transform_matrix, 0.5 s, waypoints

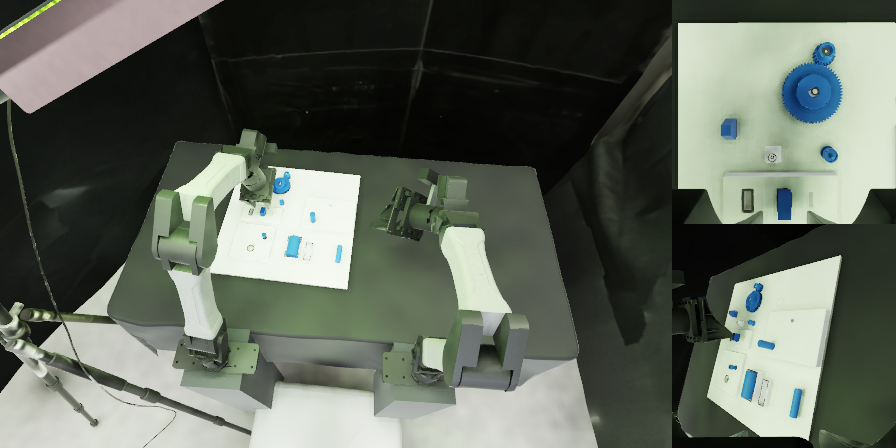R 288 -133 164, 49 65 -59, 16 -72 -67, 60. L 404 200 58, 35 -3 -94, -7 -100 0, 36. Camera -170 -43 932, 52 3 -86, 6 -100 1
right matrix: 0.859 0.155 0.487 0.288 -0.237 -0.724 0.648 -0.133 0.453 -0.672 -0.585 0.164; gripper: 0.060
left matrix: 0.936 -0.070 0.345 0.404 -0.065 -0.998 -0.026 0.200 0.346 0.002 -0.938 0.058; gripper: 0.036

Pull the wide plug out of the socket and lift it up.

right matrix: 0.858 0.157 0.489 0.288 -0.237 -0.724 0.648 -0.133 0.456 -0.672 -0.584 0.164
left matrix: 0.940 -0.071 0.335 0.404 -0.068 -0.997 -0.022 0.201 0.335 -0.002 -0.942 0.035
